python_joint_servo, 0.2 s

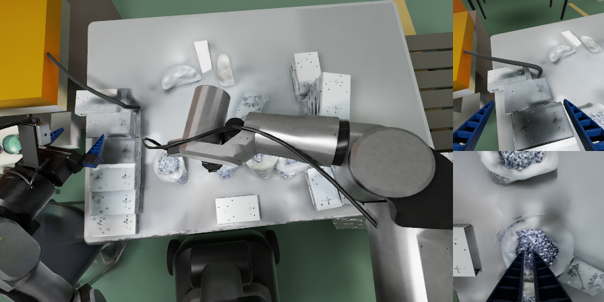R joints -92 -29 88 -79 91 -72 70, 383 -8 105, 0 -1 -100, 100 3 0, 10. L joints -7 19 29 -125 -135 -81 -68, 439 324 206, 78 -19 -59, -25 -97 -2, 101. Camera 267 -23 754, 18 -3 -98, -9 -100 1
right.servo_j([-1.612, -0.501, 1.543, -1.373, 1.588, -1.258, 1.230])
right.gripper.move(0.010)
left.servo_j([-0.119, 0.327, 0.505, -2.186, -2.363, -1.416, -1.192])
left.gripper.move(0.101)

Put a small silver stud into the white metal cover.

right.servo_j([-1.631, -0.415, 1.562, -1.262, 1.583, -1.305, 1.229])
right.gripper.move(0.009)
